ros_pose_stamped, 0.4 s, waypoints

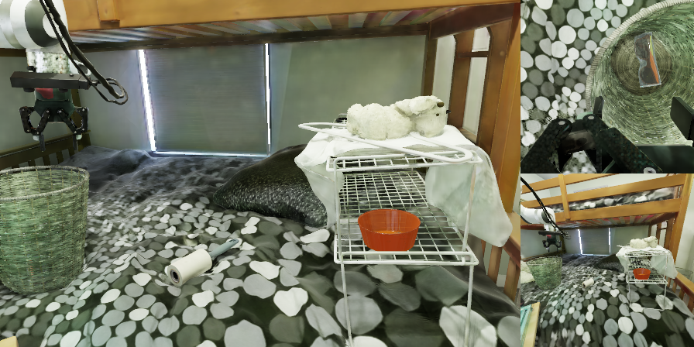R 264 500 365, -8 1 -100, -97 24 8, 66. Camera 208 -476 541, 52 80 -30, 83 -55 -5
pose: {position: {x: 0.2641, y: 0.5001, z: 0.3649}, orientation: {x: 0.616, y: -0.787, z: -0.030, w: 0.030}}
gripper: {position: 0.0664}

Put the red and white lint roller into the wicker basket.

pose: {position: {x: 0.3627, y: 0.4000, z: 0.3386}, orientation: {x: 0.465, y: -0.884, z: -0.035, w: -0.018}}
gripper: {position: 0.0663}
